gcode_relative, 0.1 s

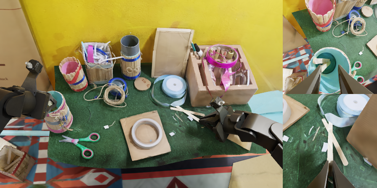R 523 -190 13, 49 56 -67, 75 -66 -1, 7. L 557 284 129, 46 -35 -81, -42 -89 15, 30. Camera 184 93 738, 53 -10 -84, -10 -99 6

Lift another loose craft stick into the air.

T1 G91 G1 X-3.4 Y0.4 Z7.4 A0.0 B0.0 C0.2 S0.0
T2 G91 G1 X-0.2 Y-1.9 Z14.1 A0.1 B0.1 C0.2 S41.8
